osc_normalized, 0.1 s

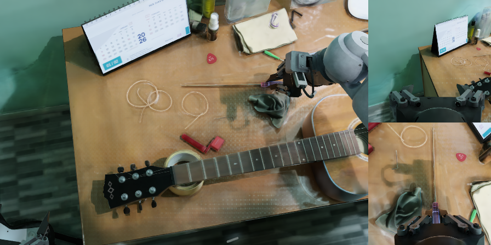R 560 -236 16, 28 33 -90, 96 -15 24, 13. L 303 317 229, 78 -24 -57, -29 -96 0, 90. Camera 138 47 1092, 31 -5 -95, -16 -99 0

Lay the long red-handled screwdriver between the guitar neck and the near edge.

[-0.012, 0.001, 0.071, 0.000, 0.000, 0.000, 1.00, 0.000, 0.000, 0.000, 0.000, 0.000, 0.000, -1.00]
